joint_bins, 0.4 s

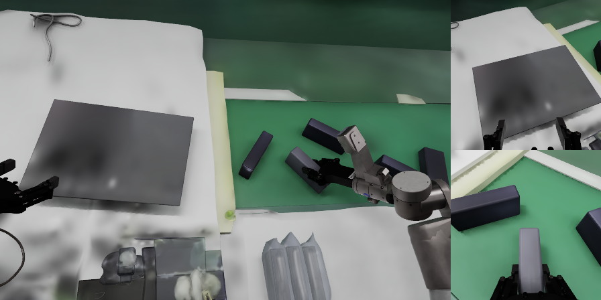R joints 2 19 -6 -102 -10 45 41, 488 -154 14, 60 44 -67, 60 -80 0, 32. L joints 29 44 -58 -119 -20 54 -65, 369 436 236, 75 -33 -57, -41 -91 -1, 70. Camera 149 197 682, 50 -15 -85, -8 -99 13

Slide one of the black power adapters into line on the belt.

129 114 128 120 122 146 112 0 128 128 128 128 128 128 128 255
